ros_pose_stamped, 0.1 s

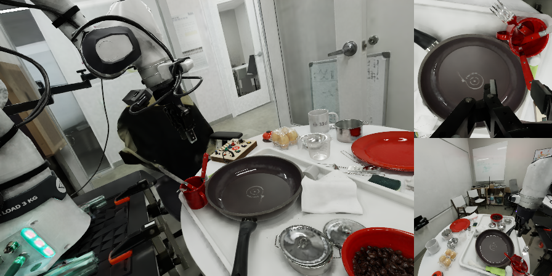R 368 58 268, 10 4 -99, -15 99 2, 46. Camera 241 -483 450, 30 89 -34, 87 -40 -28
pose: {position: {x: 0.3683, y: 0.0576, z: 0.2683}, orientation: {x: -0.074, y: 0.996, z: 0.016, w: 0.053}}
gripper: {position: 0.0457}

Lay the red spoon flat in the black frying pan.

pose: {position: {x: 0.3796, y: 0.0811, z: 0.2349}, orientation: {x: -0.104, y: 0.992, z: 0.020, w: 0.062}}
gripper: {position: 0.0463}
